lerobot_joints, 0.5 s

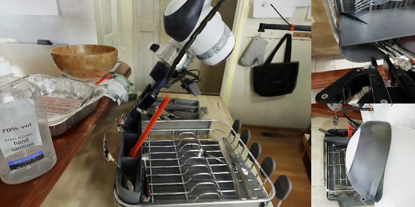R joints -9 21 23 -121 62 167 -72, 657 154 184, 44 42 -79, -46 86 20, 18. Camera 405 600 472, 35 -82 -45, -92 -40 3
{"j1.pos": -9.0, "j2.pos": 21.3, "j3.pos": 23.2, "j4.pos": -121.4, "j5.pos": 61.5, "j6.pos": 167.2, "j7.pos": -71.8, "grip.pos": 20}

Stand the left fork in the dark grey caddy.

{"j1.pos": -3.3, "j2.pos": 18.3, "j3.pos": 14.5, "j4.pos": -126.1, "j5.pos": 57.0, "j6.pos": 154.8, "j7.pos": -23.2, "grip.pos": 21}
